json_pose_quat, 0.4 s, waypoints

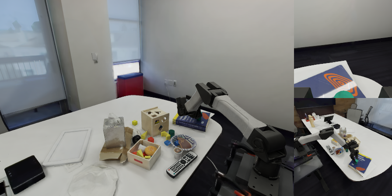R 400 -445 90, -31 -94 -16, -95 32 -1, 27. Camera 42 539 602, 61 -71 -36, -76 -65 -2
{"arm": {"position": [0.400, -0.445, 0.090], "rotation": [0.526, 0.442, -0.619, 0.381], "gripper": 0.027}}

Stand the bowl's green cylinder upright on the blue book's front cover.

{"arm": {"position": [0.406, -0.446, 0.088], "rotation": [0.533, 0.446, -0.611, 0.378], "gripper": 0.016}}
